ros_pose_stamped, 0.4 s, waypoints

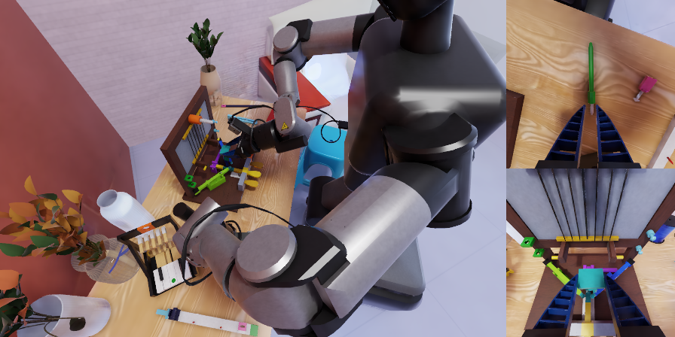R 437 -21 168, 82 1 -57, 0 -100 -1, 41. L 320 308 62, -21 -8 -97, -33 94 -1, 17. Camera 220 458 796, 13 -55 -83, -97 -22 -1
right_pose: {position: {x: 0.4373, y: -0.0206, z: 0.1681}, orientation: {x: -0.885, y: 0.001, z: -0.466, w: 0.004}}
right_gripper: {position: 0.0415}
left_pose: {position: {x: 0.3197, y: 0.3076, z: 0.0618}, orientation: {x: 0.166, y: -0.979, z: 0.022, w: 0.113}}
left_gripper: {position: 0.0172}

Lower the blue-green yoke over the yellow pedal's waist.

right_pose: {position: {x: 0.4397, y: -0.0179, z: 0.1550}, orientation: {x: -0.878, y: 0.003, z: -0.478, w: -0.001}}
right_gripper: {position: 0.0000}
left_pose: {position: {x: 0.3196, y: 0.3073, z: 0.0617}, orientation: {x: 0.166, y: -0.979, z: 0.022, w: 0.112}}
left_gripper: {position: 0.0174}
